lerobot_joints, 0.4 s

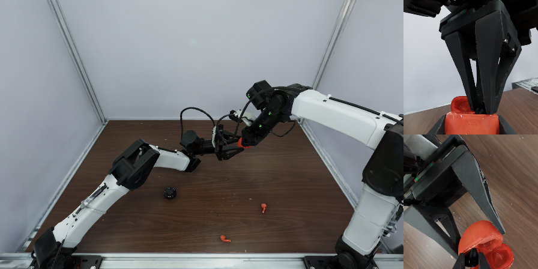R joints 33 102 96 -61 -7 -11, 342 -156 189, 27 31 -91, 71 -70 -2, 15. L joints -45 159 114 73 53 -12, 360 -143 166, -17 -94 29, -97 12 -19, 50. Camera -173 -3 655, 77 1 -64, 0 -100 -1
{"right_j1.pos": 33.0, "right_j2.pos": 101.6, "right_j3.pos": 95.8, "right_j4.pos": -60.9, "right_j5.pos": -6.7, "right_j6.pos": -10.9, "right_grip.pos": 16, "left_j1.pos": -44.6, "left_j2.pos": 158.9, "left_j3.pos": 113.9, "left_j4.pos": 73.0, "left_j5.pos": 52.6, "left_j6.pos": -11.7, "left_grip.pos": 52}

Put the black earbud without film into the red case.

{"right_j1.pos": 33.3, "right_j2.pos": 101.8, "right_j3.pos": 96.2, "right_j4.pos": -61.1, "right_j5.pos": -6.2, "right_j6.pos": -10.7, "right_grip.pos": 31, "left_j1.pos": -44.8, "left_j2.pos": 158.9, "left_j3.pos": 114.0, "left_j4.pos": 73.3, "left_j5.pos": 52.6, "left_j6.pos": -11.8, "left_grip.pos": 40}
